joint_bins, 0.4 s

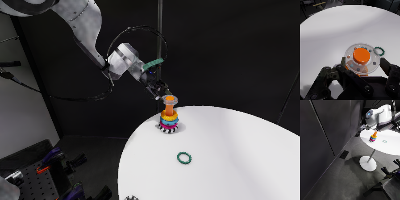R joints 8 36 2 -98 -66 116 -53, 688 -78 187, 19 -80 -57, -97 -24 1, 80. Camera 186 -487 528, 60 64 -48, 72 -69 -1

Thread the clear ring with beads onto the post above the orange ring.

130 137 126 131 126 131 134 179
